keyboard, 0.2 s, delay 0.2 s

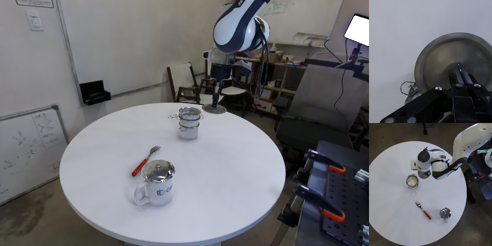R 134 279 694, -3 100 1, -24 0 -97, 2. Camera 463, 2 47 88, 100 -5 0

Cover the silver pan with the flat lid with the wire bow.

> a18 f9 w11 x2
